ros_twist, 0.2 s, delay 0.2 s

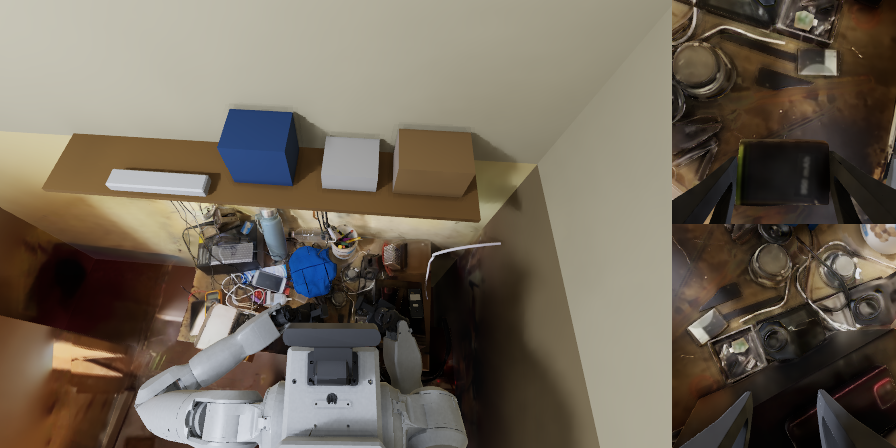R 330 -132 211, 37 27 -89, 85 -47 21, 40. L 315 77 123, 10 -54 -83, -98 -21 2, 56. Camera 56 -22 1477, 45 2 -89, 1 -100 -2

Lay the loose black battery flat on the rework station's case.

right_twist: {linear: {x: 0.101, y: -0.230, z: 0.034}, angular: {x: 0.66, y: -0.19, z: -0.42}}
right_gripper: {position: 0.041}
left_twist: {linear: {x: -0.020, y: -0.151, z: 0.098}, angular: {x: 0.00, y: -0.01, z: -0.58}}
left_gripper: {position: 0.015}
